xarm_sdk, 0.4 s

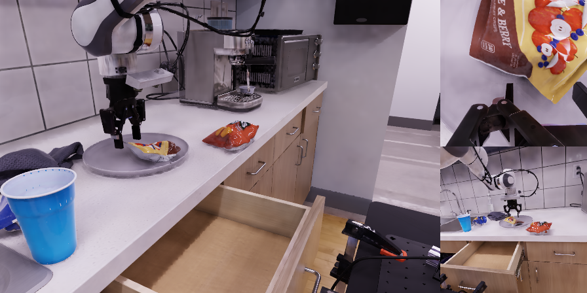R 756 -75 42, -3 1 -100, -16 99 1, 68. Camera 177 443 317, 48 -80 -36, -86 -51 0
arm.set_servo_cartesian([755.9, -75.5, 42.1, 179.4, -1.6, -170.9])
arm.set_gripper_position(661)

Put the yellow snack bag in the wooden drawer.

arm.set_servo_cartesian([763.9, -76.0, 28.0, 179.9, 0.2, -169.3])
arm.set_gripper_position(663)
